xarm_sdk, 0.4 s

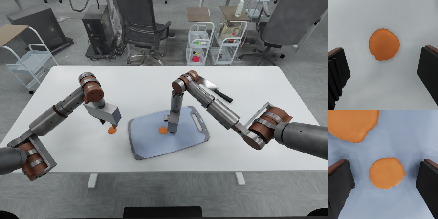R 576 -56 24, 0 1 -100, 98 -21 0, 57. L 570 264 63, 0 0 -100, -38 -93 0, 59. Base. Head 0 53. Camera 156 3 721, 60 -1 -80, -1 -100 1
right.set_servo_cartesian([576.0, -55.6, 23.9, 180.0, -0.3, 77.8])
right.set_gripper_position(672)
left.set_servo_cartesian([569.6, 264.2, 62.6, -179.8, 0.0, -22.1])
left.set_gripper_position(700)
base.move(0.0, 0.0, 0.0)
head.move(0.0, 52.9)

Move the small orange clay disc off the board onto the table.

right.set_servo_cartesian([576.9, -55.3, 22.0, 179.8, -0.5, 77.5])
right.set_gripper_position(668)
left.set_servo_cartesian([569.5, 264.1, 62.6, -179.7, 0.0, -22.1])
left.set_gripper_position(705)
head.move(0.0, 52.8)
